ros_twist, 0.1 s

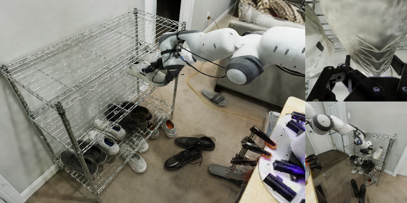R 876 -151 -65, 84 6 -54, -5 100 3, 79. Camera 200 664 647, 44 -58 -69, -78 -62 2

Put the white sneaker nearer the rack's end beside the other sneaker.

twist: {linear: {x: -0.001, y: -0.003, z: 0.001}, angular: {x: -0.03, y: 0.00, z: -0.01}}
gripper: {position: 0.039}
